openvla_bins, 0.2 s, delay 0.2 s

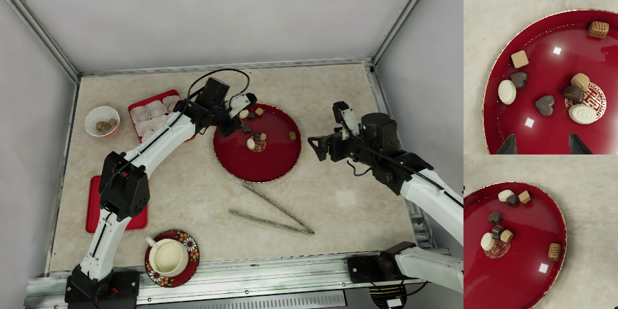R 263 -52 832, -44 -33 83, 89 -30 35, 90. L 20 -109 952, 55 2 83, 47 82 -33, 40. Camera 927, 0 -40 -92

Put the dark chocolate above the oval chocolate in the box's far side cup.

128 128 128 128 128 128 255 128 128 129 129 128 128 113
